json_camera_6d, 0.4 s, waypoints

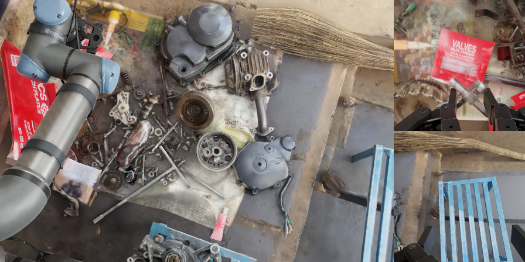R 542 218 1065, 12 -33 94, 97 25 -3, 88. L -334 -222 1477, -4 16 99, -25 96 -16, 34. Camera 1532, 0 -16 -99
{"right": {"position": [0.542, 0.218, 1.065], "rotation": [0.222, -0.909, -0.352, 0.968, 0.250, -0.035], "gripper": 0.088}, "left": {"position": [-0.334, -0.222, 1.477], "rotation": [0.969, 0.249, 0.002, -0.245, 0.956, -0.162], "gripper": 0.034}}

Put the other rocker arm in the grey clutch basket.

{"right": {"position": [0.542, 0.218, 1.065], "rotation": [0.222, -0.909, -0.352, 0.968, 0.250, -0.035], "gripper": 0.088}, "left": {"position": [-0.369, -0.312, 1.497], "rotation": [0.733, 0.678, -0.047, -0.677, 0.722, -0.139], "gripper": 0.000}}
